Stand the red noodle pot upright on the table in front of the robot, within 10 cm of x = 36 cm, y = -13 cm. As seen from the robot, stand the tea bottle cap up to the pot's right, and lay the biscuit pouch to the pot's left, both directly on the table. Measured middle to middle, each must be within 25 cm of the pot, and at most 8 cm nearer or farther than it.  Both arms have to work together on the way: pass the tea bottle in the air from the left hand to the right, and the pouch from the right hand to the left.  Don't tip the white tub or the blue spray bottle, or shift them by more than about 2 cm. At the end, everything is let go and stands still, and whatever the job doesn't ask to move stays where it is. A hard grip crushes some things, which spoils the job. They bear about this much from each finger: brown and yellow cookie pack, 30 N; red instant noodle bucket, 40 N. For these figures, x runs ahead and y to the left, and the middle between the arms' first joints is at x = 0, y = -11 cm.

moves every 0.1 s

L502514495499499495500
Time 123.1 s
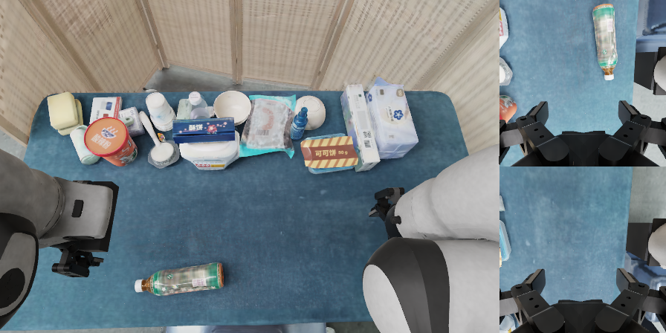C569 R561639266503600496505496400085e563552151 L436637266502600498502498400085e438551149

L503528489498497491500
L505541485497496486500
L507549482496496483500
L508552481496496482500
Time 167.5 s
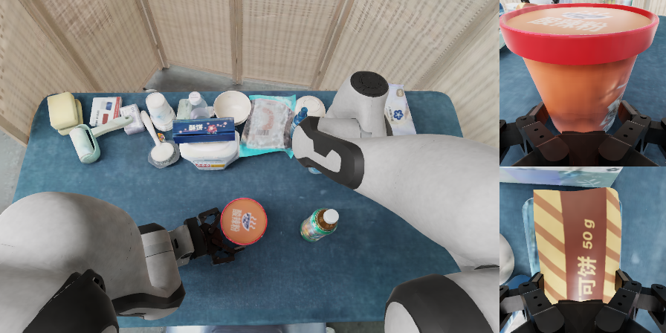C569 R554695333500600500515500401074e555562238 L497706280584543533536500407085e448562235

R500482499 L475488492
R500473499 L463481488
R500472500 L466481489
R498460497 L464475488499497498500
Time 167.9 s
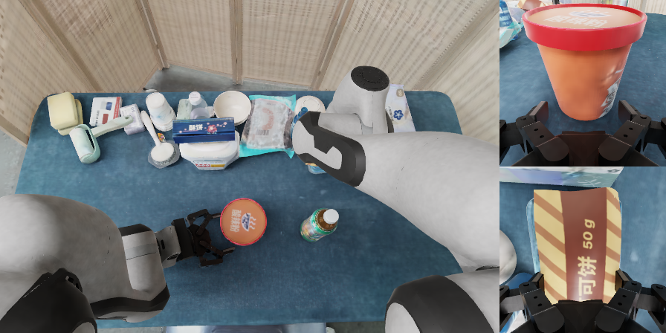C569 R554693334500600498515499401074e556562238 L489704278584544531535499406085e444560233

R497449494 L465472487497497497500
R495440491 L462469487496497497500
R496446490 L470473490497497497500
R491447487 L474473494494495496500
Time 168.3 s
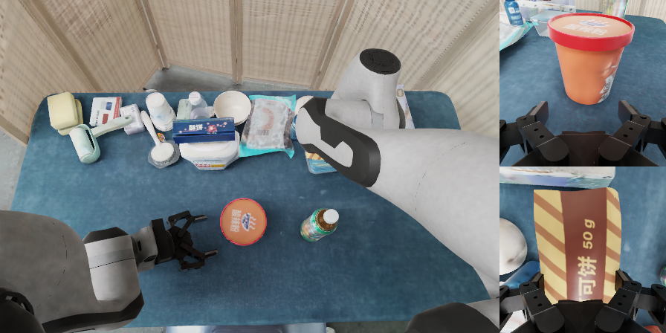C569 R552681334498600498515499401074e556558233 L478699275584545530537494407085e439556227

R487449483502501499500 L479474497490495495500
R483448480 L479475499487495495500
R487458481501502499500 L484480500490496496500
R480466476501503500500 L483481502490495496500
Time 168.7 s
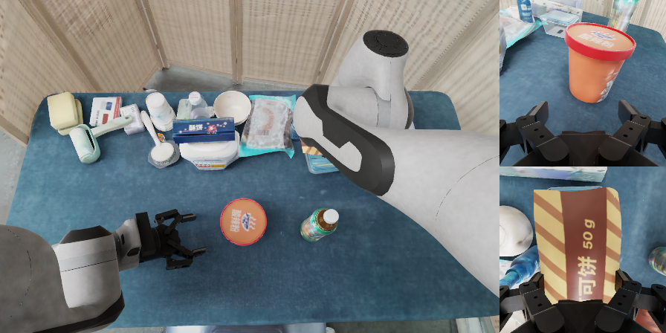C569 R547670332496600498515499401074e557554226 L472693276585546528540482410085e436553222

R474474471501503501500 L482481502488495496500
R466479466501504503500 L479480503486495496500
R471483469501504503500 L483483504490496497500
R469485467501504504500 L483482506490496496500
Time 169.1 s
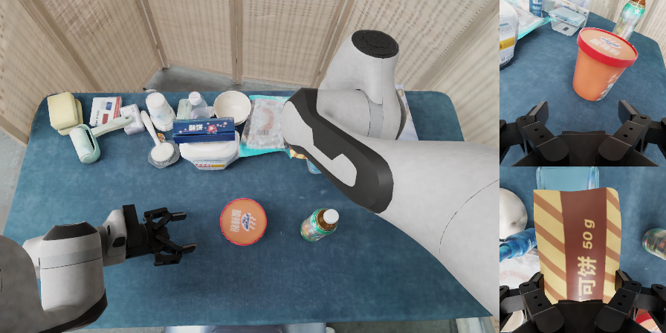C569 R538667327493600498514499401074e556552222 L466690277585547525542470415085e434551218

R467486467501504505500 L483481505488496496500
R463487465501505506500 L481480505486495495500
R471488470502505504500 L485482504490496495500
R469488470503505504500 L486480504490496494500
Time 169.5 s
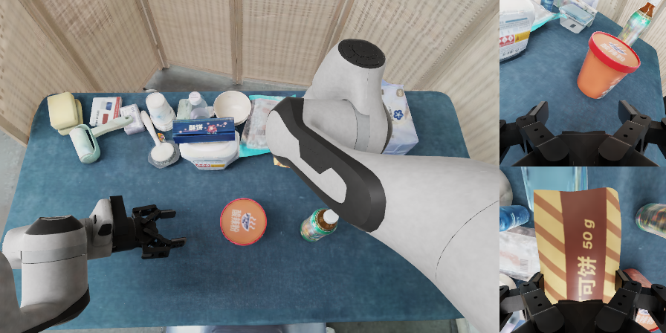C569 R527666320488599496513498401074e555550218 L460687278584549522545458421085e432550215

R467487469503505505500 L486479503488496494500
R463487467503505506500 L484477503486496493500
R471488471503505504500 L488480503489496494500
R471488471503505504500 L488479503489496494500
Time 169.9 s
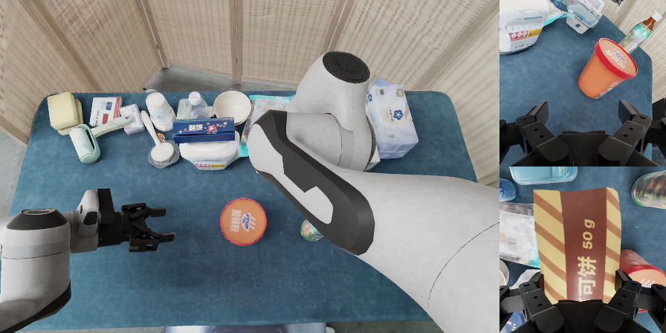C569 R517665314482598496511498401074e555549214 L454683280585549519547447429085e430549213

R469489470503505505500 L489479502488496493500
R465489468502505506500 L487477501486496493500
R473490472502505504500 L490479501489497493500
R471490471503505504500 L490479500489497494495
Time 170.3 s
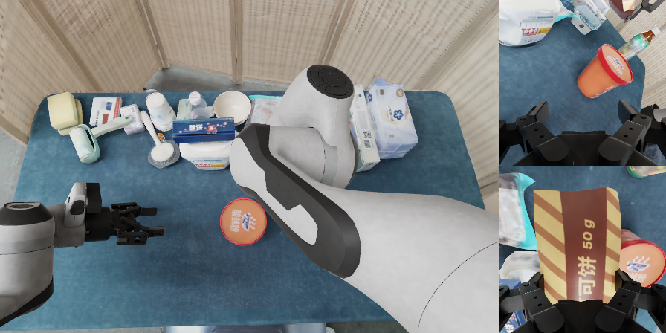C569 R506665308476597496509498400074e554548211 L449679280586549516547437439085e429549212

R469491472503505504500 L492478499488496493495
R465492469503505505500 L491477499486496493495
R473492473503504503500 L494479499489497494500
R472493473503504503500 L493479499489497494495
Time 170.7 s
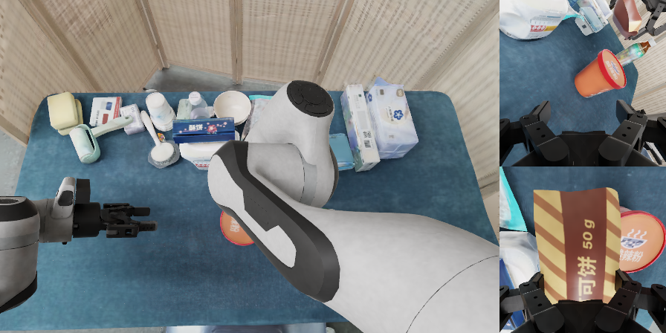C569 R495665302472596496508498400074e552547209 L445675281587548513548428450080e428549211

R471494474502505503500 L494478498488497493495
R466494472502505503500 L493476497486496493500
R474494476502504502500 L495479497489497494500
R472496476503504502500 L494479497489497494500
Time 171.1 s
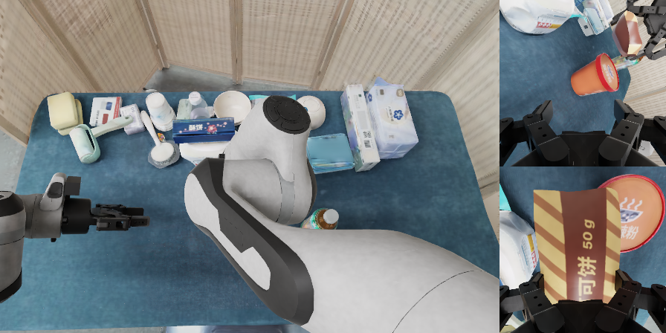C569 R484666297468595496506498400074e551547208 L442672281588547510547421461075e427549211

R471498477503504502500 L494478496488497493500
R466500477503504503500 L493476496486497493500
R474500480502504502500 L495479497489498493500
R472503481502504501500 L495479497489497494491
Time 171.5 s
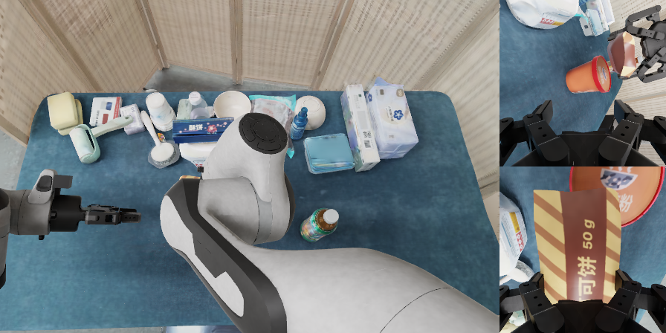C569 R474666291465594497506499400074e549547207 L439667281589545508546415474075e426548210

R469506483502504501500 L495479497487497493491
R465508483502504502500 L494478497486497493492
R470508486501504501500 L495480497489498494500
R473507487501504501500 L495482498490498494500
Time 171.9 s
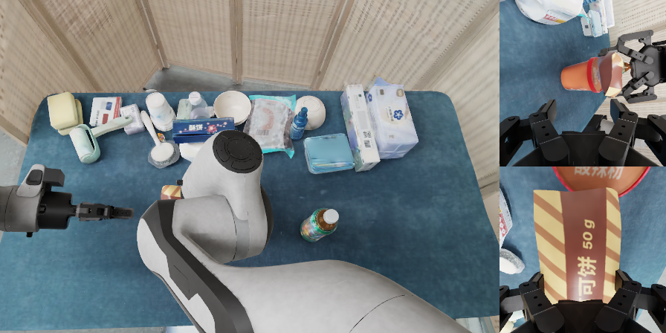C569 R465668285464593497504499400074e546548208 L436663281590543505544411487066e426548210

R477505491501504501500 L497484497491499494500
R479502494502503501500 L498485497492499494500
R480501496502503501500 L498487497493499495500
R482500497502503501500 L499489497494499495500
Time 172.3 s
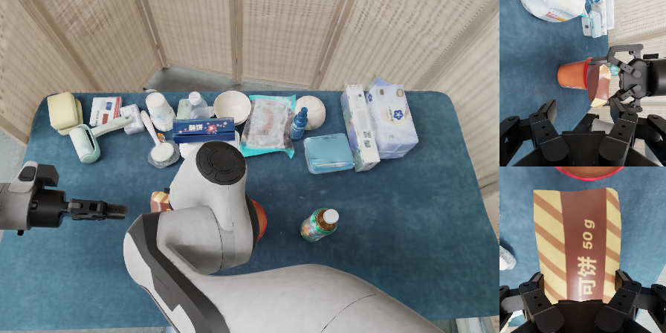C569 R459670282463593497504499400074e544549209 L434660281591542504542409495066e425548209

R485500498502503501500 L500490497495500495500
R487500498502503501500 L501490497496500495500
R488500498501503501500 L501491497497500495500
R488499498501503501500 L501491498497500495500
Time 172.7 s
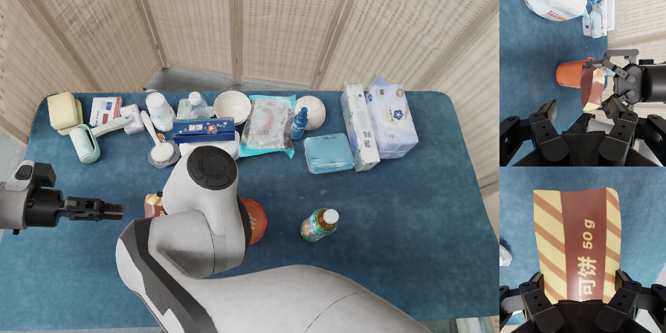C569 R456671281463593497504499400074e543549210 L433659281591541504541409499066e425548209

R488499498501503501500 L501491497497501495500
R490498499502503501500 L501492497497501495500
R492498500502503501500 L502493498498501496500
R495498501502503500500 L502495498499501496500
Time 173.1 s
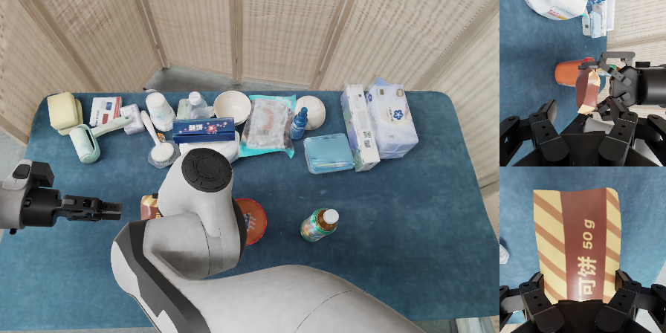C569 R454671280462593497504498400074e542550210 L433658280591541504541409501066e425548209

R497497501502503500500 L503496498499501496500
R497497501502503500500 L503496498499501496500
R497497501502503500500 L502497499500501497500
R498498500
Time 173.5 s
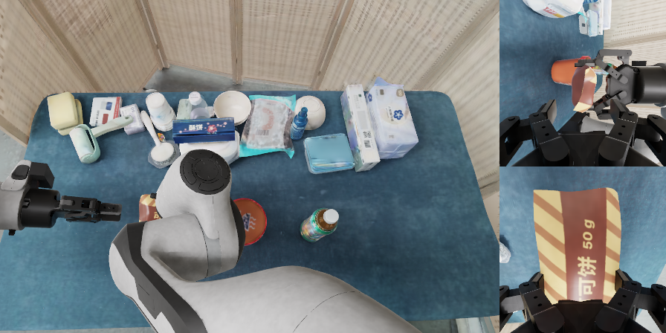C569 R453671281462592499502499400074e542550210 L433657280592538503538408502066e425549209

L502500501
R502499500 L502501501
R504500501 L502501501
R505500501 L502501501
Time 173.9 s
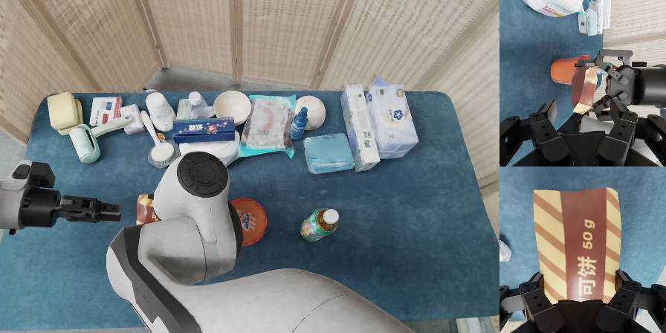C569 R452670281461592500500500400074e542550210 L433657280592538502538407502066e425549210

R505500500
R503500499
R502500498
R502500498
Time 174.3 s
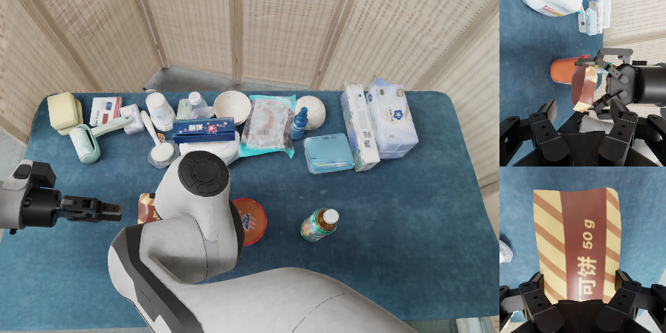C569 R453671281462592500501500400074e542550210 L433657280592538502538408502066e425549210

R502500498
R502499499
R501499499
R501498500
R501498500
R501498500
R501498499
R501498499
R501498499
R501498499
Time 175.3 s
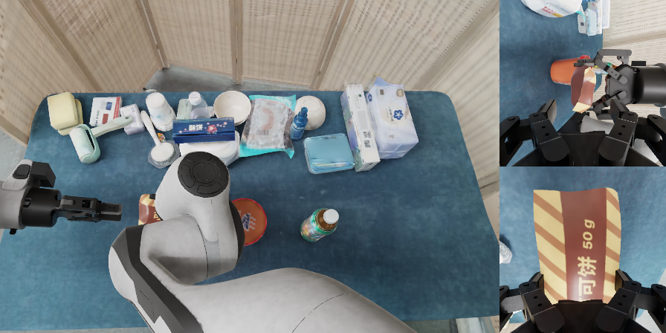C569 R453671281462593500501500400074e542550210 L433657280593538502538407501066e425549210

R501498499
hold
hold
hold
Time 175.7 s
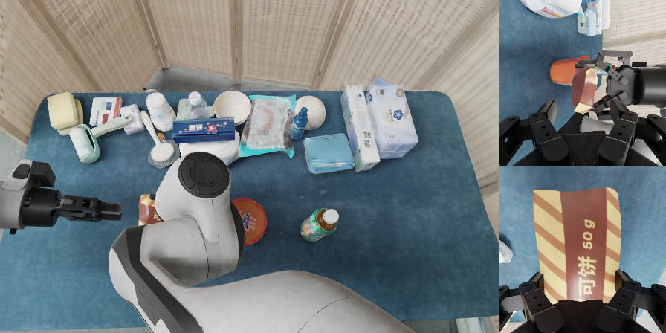C569 R453670281462593500501500400074e542549209 L433657280593538502538407501066e425549210

hold
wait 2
L514506501501501500500
L527511501502501500500
L538516500
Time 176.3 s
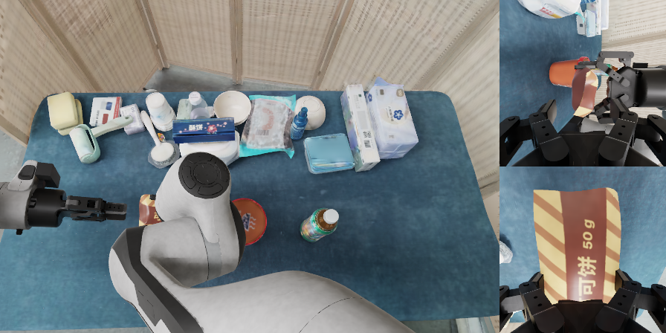C569 R453670281462593500501500400074e542549209 L437659280593537503537407500066e425549211

L545518499
L538515498
L529510498
L516504498
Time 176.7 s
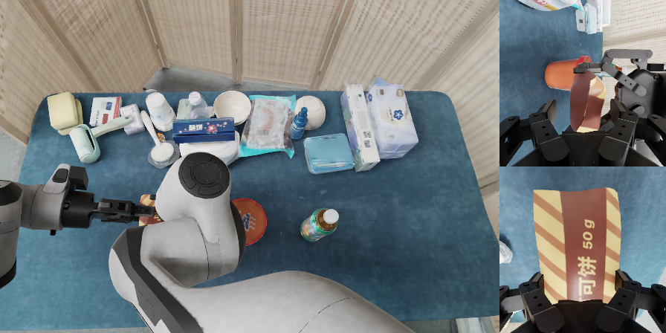C569 R453670281462593500501500400074e542549209 L448664280593537502537407500066e428549212

L507500500
L502498500
L501498501
L501497500501500500465
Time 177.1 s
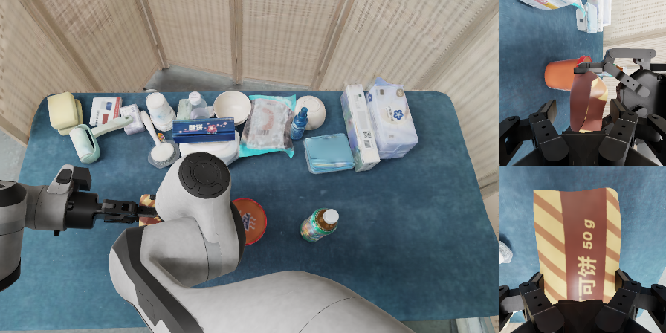C569 R453670281462593500501500400074e542549209 L449664280593537502537407500065e428549212

L501497500501500500465
L501497500501500500466
L501497500501500500481
L501498500
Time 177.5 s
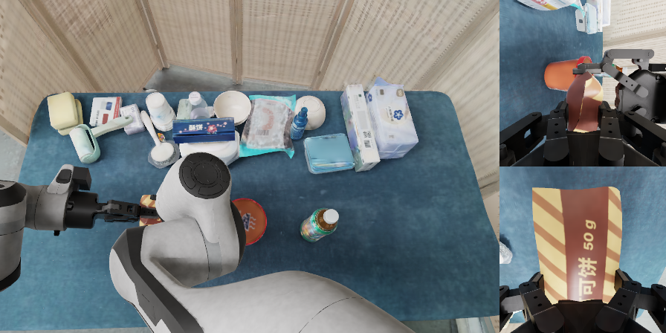C569 R453671280462593500501500400074e542549209 L449664280593537502537407499031e428549212

L501498500
L501498499
L501498499
L501498499
L501498499
L500498499
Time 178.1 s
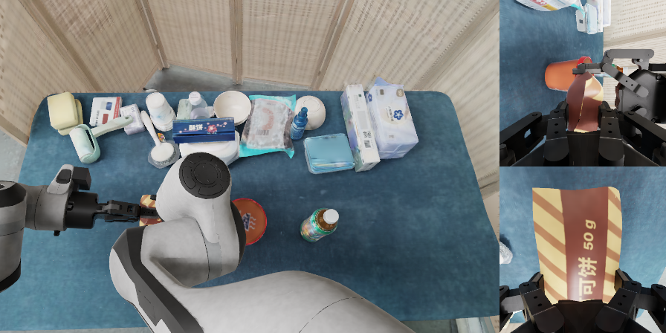C569 R453671281462593500501500400074e542549209 L449664280593538503538407499030e428549211

hold
R498500501500499500511
R498500500500499500511
R499500500500499500510
